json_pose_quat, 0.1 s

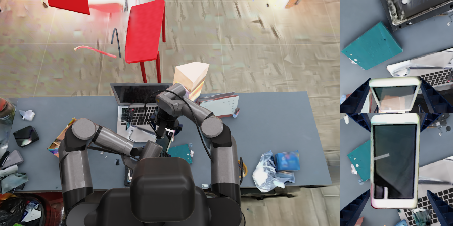R 412 -35 159, -23 9 -97, 34 94 0, 100. L 302 -1 155, 29 -11 -95, 35 94 -1, 78. Camera 0 -45 1351, 39 -1 -92, -3 -100 0
{"right": {"position": [0.412, -0.035, 0.159], "rotation": [0.121, -0.170, -0.978, -0.023], "gripper": 0.100}, "left": {"position": [0.302, -0.001, 0.155], "rotation": [0.153, 0.175, 0.972, -0.031], "gripper": 0.078}}

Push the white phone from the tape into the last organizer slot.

{"right": {"position": [0.412, -0.038, 0.158], "rotation": [0.121, -0.170, -0.978, -0.019], "gripper": 0.101}, "left": {"position": [0.304, 0.001, 0.155], "rotation": [0.154, 0.175, 0.972, -0.029], "gripper": 0.036}}
